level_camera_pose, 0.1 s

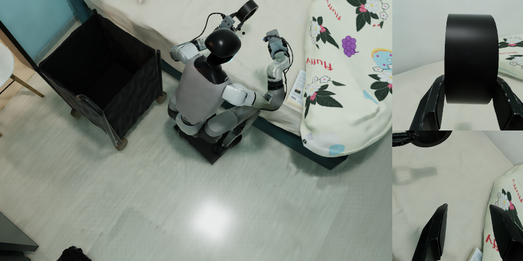R 351 1298 930, 1 40 92, 90 -40 17, 46. L 209 1370 1122, 76 -21 61, 65 23 -73, 45. Camera 2068, -1 93 36, 100 1 0
R588825483501540592590460517046 L552843531576479561565523427045

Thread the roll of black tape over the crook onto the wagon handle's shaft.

R588825483501540592590460517047 L536844547557482580580533450000
